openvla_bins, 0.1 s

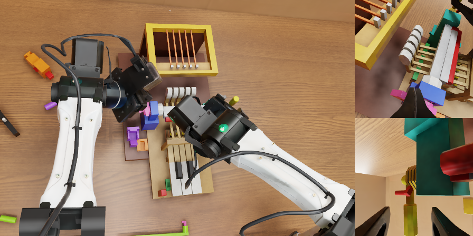R 131 -30 770, 39 -43 82, -76 -65 2, 45. L -71 -48 729, 59 -2 81, 47 82 -33, 0. Camera 860, 23 -28 -93

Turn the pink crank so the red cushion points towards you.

126 131 126 126 130 128 122 128 128 128 128 128 128 0
